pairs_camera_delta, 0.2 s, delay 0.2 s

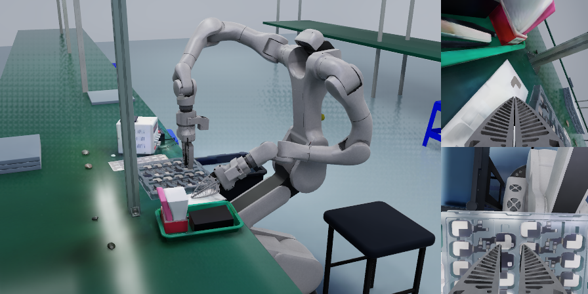R -139 73 2025, 1 94 34, 41 31 -86, 39. L -102 188 1809, -85 52 1, -52 -85 1, 0. Camera 811, 0 -94 -34

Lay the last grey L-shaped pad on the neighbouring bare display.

R: position x=-5 y=+4 z=-60 rotation rx=-0.3 ry=-1.2 rz=+0.6 grip=-1 | L: position x=+1 y=+3 z=+0 rotation rx=+0.3 ry=-0.2 rz=-0.3
